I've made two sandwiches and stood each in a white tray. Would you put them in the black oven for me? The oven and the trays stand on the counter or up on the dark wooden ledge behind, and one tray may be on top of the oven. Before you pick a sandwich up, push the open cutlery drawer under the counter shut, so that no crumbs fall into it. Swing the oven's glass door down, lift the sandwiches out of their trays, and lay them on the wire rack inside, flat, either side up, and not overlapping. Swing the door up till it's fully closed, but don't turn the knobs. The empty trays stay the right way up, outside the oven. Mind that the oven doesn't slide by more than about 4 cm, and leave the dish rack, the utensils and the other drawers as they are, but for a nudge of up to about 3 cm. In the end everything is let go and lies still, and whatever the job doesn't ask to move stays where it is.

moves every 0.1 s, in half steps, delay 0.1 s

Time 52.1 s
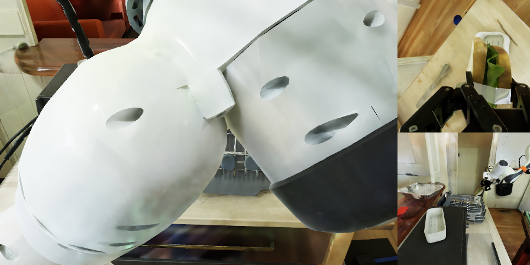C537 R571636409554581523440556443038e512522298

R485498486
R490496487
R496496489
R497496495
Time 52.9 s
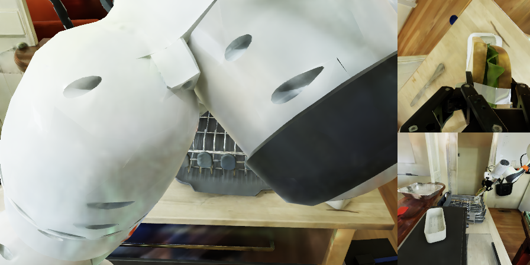C537 R569635406552582522440554441038e508519299

hold
R491468531510504497490
R478436562518506492490
R464422573525508487490
R455422569527510486490
R447434552523512484490
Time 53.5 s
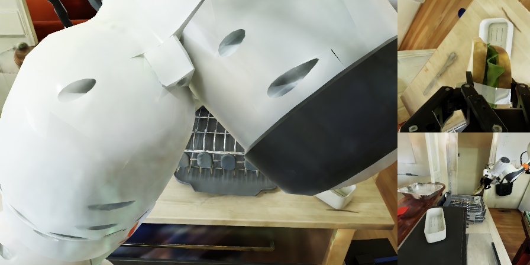C537 R565628415554579528441560446038e506517300

R441444537522512482490e440458524
R435454527521512481490e438460521
R432460519520512479490
R429466514519512477490
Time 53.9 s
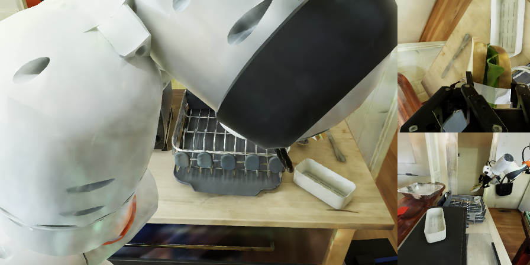C537 R553620422559573535443568454038e500513302

R427468511519512477490
R426468509520512479490
R426468509523510480490
R426468509523510480490
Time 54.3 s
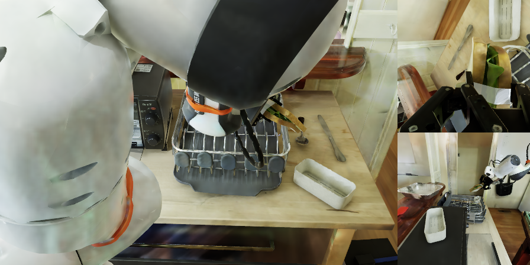C537 R539617424565566537447575460038e493509304

R425468507523508480490
R423468508523506480490
R422468509523506480490
R420470510524504481490
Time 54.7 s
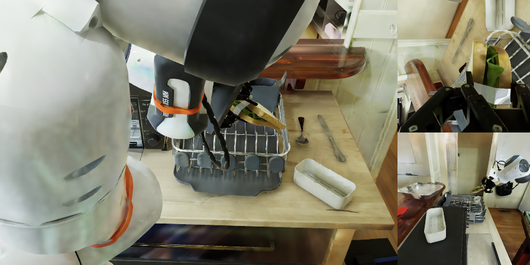C537 R526617423571559539452581465038e490507305

R417470512524504481490e499498517
R414474512524502481490
R411476511522502482490
R410478509521502485490
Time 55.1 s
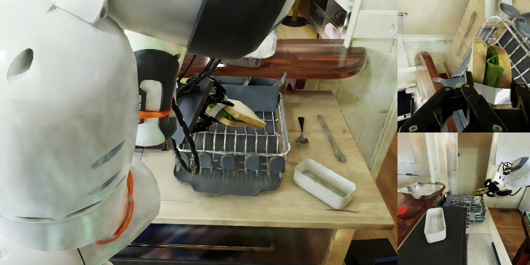C537 R512617422575551542459586469038e488506307

R410478509521502485490
R411480511520500483490
R409482512520498483490
R408484513520496483490
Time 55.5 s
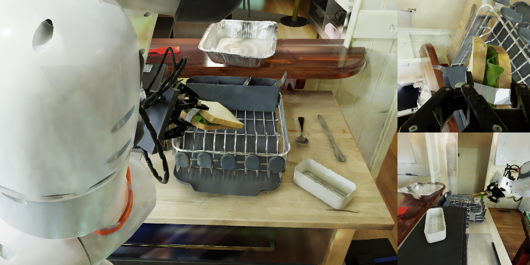C537 R498619421577546545464589472038e483505313

R408484513523496484490
R406486514523494484490
R406488514521492485490e421494551
R405490517522488487490e418496546
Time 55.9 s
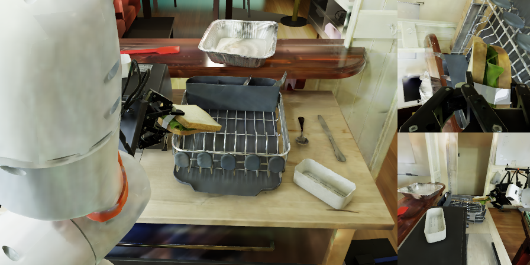C537 R484621420577540550470591473038e473503321

R404490518522486487490
R405492519522484489490
R403492520522482489490
R400496524523478491490
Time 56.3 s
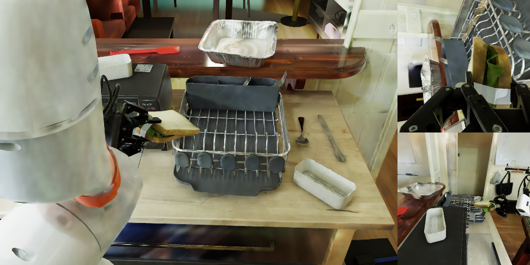C537 R470625418575535557477593473038e461503326

R395500527521476492490
R395506530520470495490
R391514532520466498490
R391520537517458501490
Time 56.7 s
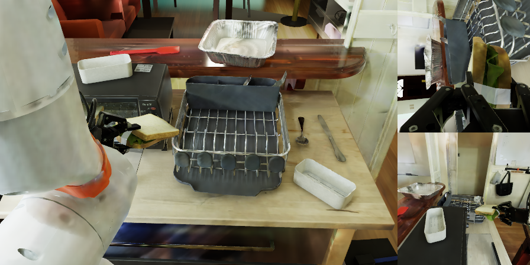C537 R458629417569529566485595473038e448504329

R389526545518450503490
R399528549516444504490e418522502
R410528549516444507490
R429516542514456508490
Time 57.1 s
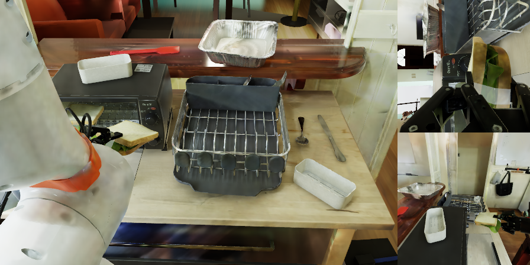C537 R447636419553527580492596472038e436507330

R443512541512458509490
R448510542512458512490
R451508543510458513490
R459500536510470513490
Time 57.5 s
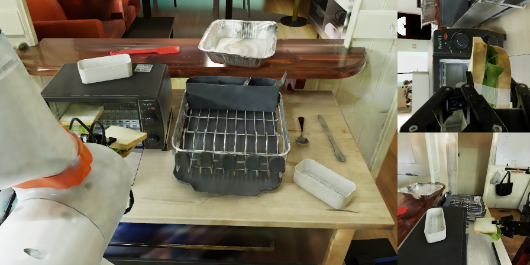C537 R442642422536526589498596472038e428510331

R465496535508474514490
R466494537508476514490
R467494538508474514490e485508502
R469494537506476515490e483510503
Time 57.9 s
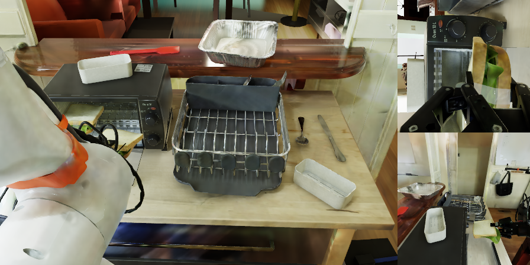C537 R441645424526527593501596472038e424512333

R469494537506476515490
R463494536508474514490
R460490531508478514490
R461486528508482514490
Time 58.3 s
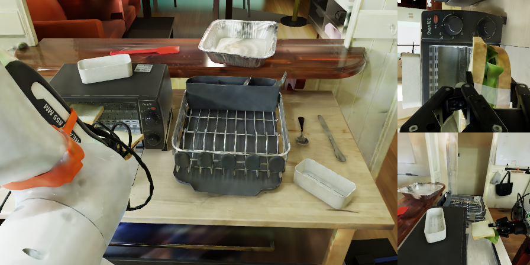C537 R442647426518528594502596471038e421514334

R460478526510486513490
R460474526510488513490
R458472527510490513490
R458470527510490513490
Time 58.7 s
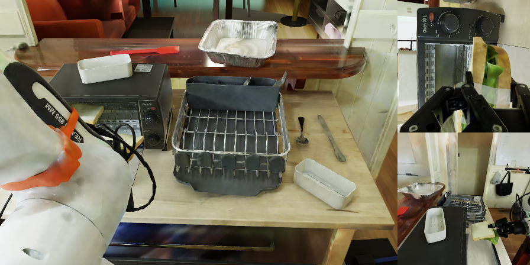C537 R442649426516528595503596471038e419515335

R463472524509492511490
R472476516507494508490
R484484507503496505490
R493490500
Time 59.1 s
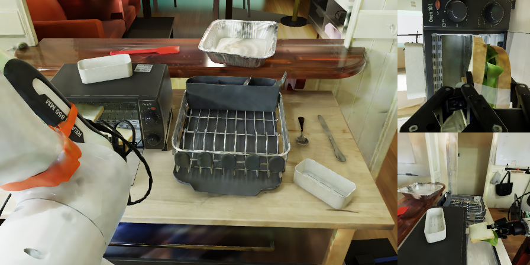C537 R438646429511526596500597474038e419515334

R498496497
R502498496
R503502493
R506502494
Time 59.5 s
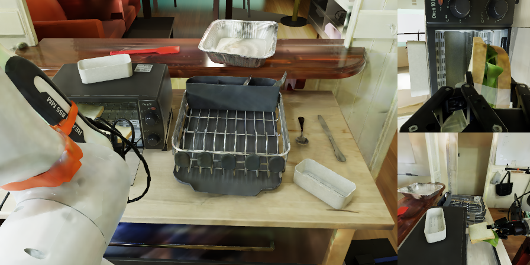C537 R437645430510525596498597475038e421514334

R504502495
hold
hold
hold
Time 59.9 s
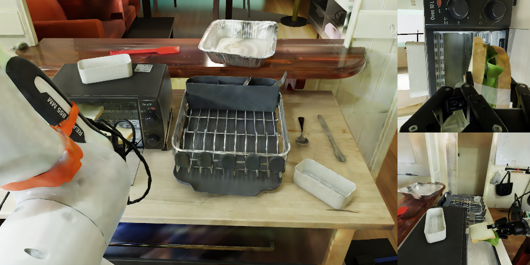C537 R437645429510526596498597474038e421514334

hold
R500504531
R501508560
R502512585
R507520603e438556541
R510532610e427568546
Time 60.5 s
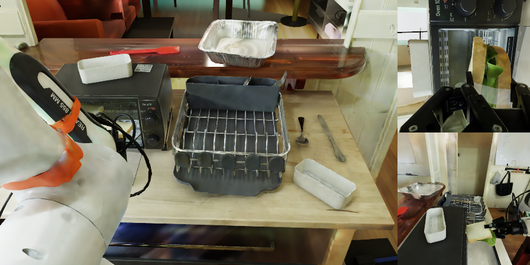C537 R436644435509524597498597476038e420515336

R509538609
R504544609
R504548609
R505550606
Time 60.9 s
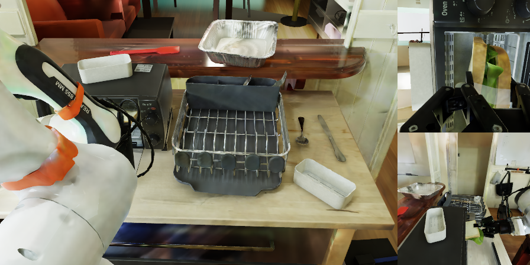C537 R437643450510523597500597477038e415520341

R503554607495502503490
R501558607495502503490e446590562
R499560592493502504490e449586556
R496562579493502504490
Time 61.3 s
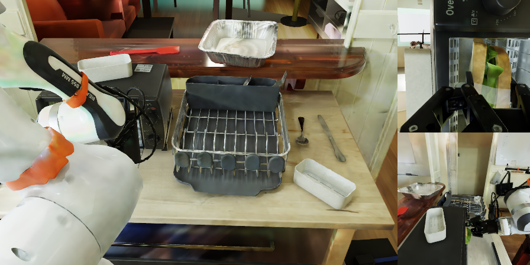C537 R439644464511522597500598478038e412527347

R493560551493500504490
R495554531493500504490
R500500500500500500490
R500500500
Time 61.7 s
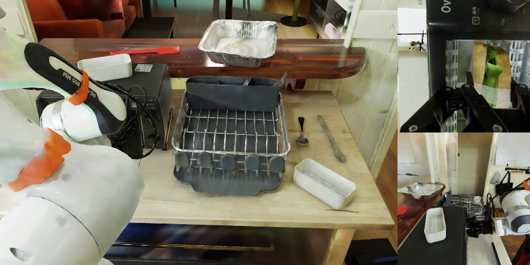C537 R439646468511522597501598478038e409531349

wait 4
R496504493
R492508486497500502490
R489516486
R486524485493500504490
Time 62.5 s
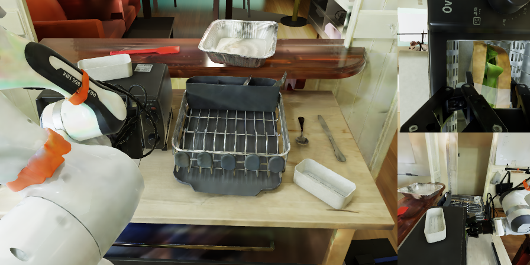C537 R439646468511522597501598478038e409530349

R488532488493502504490
R490538492491502505490
R494538494491502505490
R498538501493504504490e482526508
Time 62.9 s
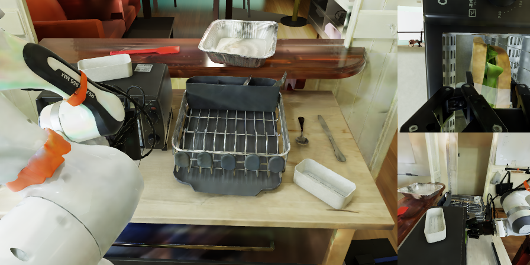C537 R437647467510522597501597477038e409530349

R502538508493504504490e479530512
R502538515493504504490
R503538517494504506490
R503536521496504505490
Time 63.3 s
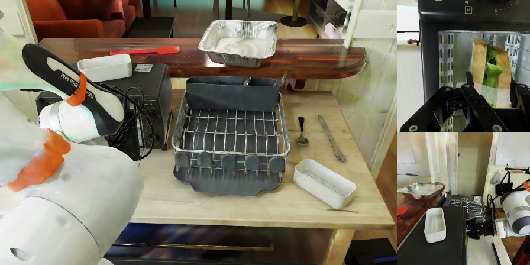C537 R437647467509523597501597477038e409531349

R504538523496504505490
R505538525495504503490
R504538523493504504490
R503538521493504504490
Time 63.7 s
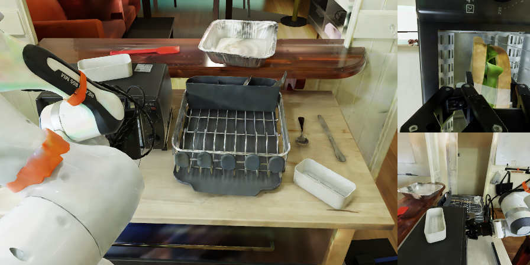C537 R437648469510523597501597477038e408532350

R501536518494504506490
R502534515494504506490
R501532513496504505490
R502532511496504505490e484528512
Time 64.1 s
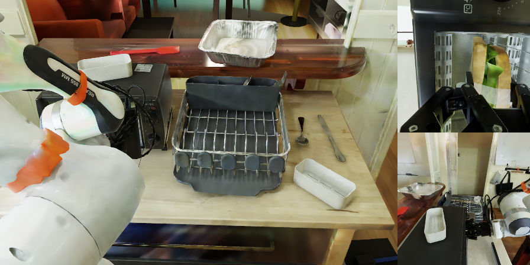C537 R437648470510523597501597476038e407533351

R502530511496504505490
R502530511496504505490
R502528508496502505490
R502524503
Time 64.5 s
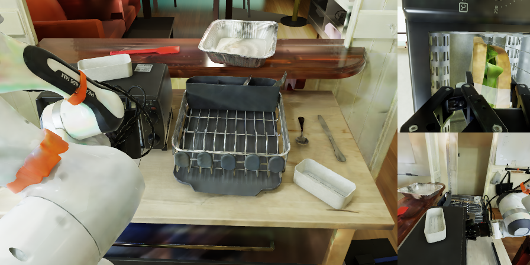C537 R437650471510524596500597476038e407535351

R501516502
R500506500
R499498498
R499494498
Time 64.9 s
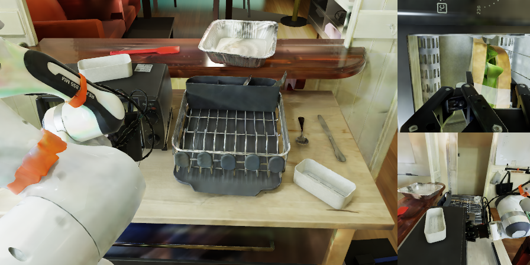C537 R437653472510526596499597474038e405538353

R501494497
R501494497
R501494497
R501494497
R501494497
R501494497
R501494497
R501494497
R502496496
R504498495
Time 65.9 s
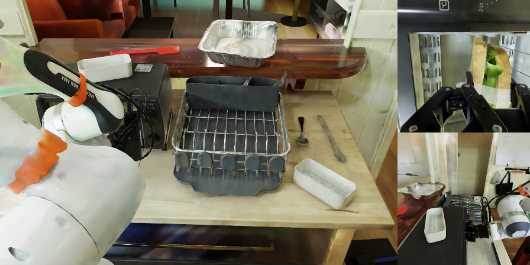C537 R437653472510525596498597475038e405537353

R504500495
R502500496
hold
hold
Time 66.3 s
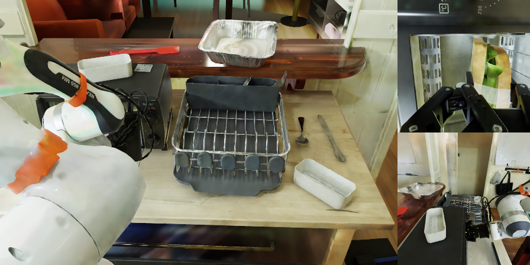C537 R437653472510526596498597474038e406537353

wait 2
R500498500501500497514
R502496499500500500512
R502496499500500500512
R502496499500500500505
